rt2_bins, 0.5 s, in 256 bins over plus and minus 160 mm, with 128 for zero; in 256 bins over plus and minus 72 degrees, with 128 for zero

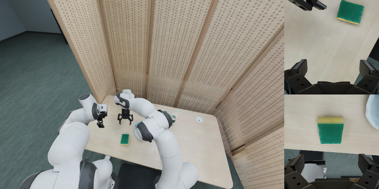R 432 131 152, -66 0 -75, -1 -100 0, 85. L 371 294 277, 3 -13 -99, -97 -26 0, 85. Camera -99 -39 1129, 69 2 -72, 5 -100 2

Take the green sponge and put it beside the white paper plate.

0 128 128 128 128 128 128 1 128 128 128 128 128 128 0
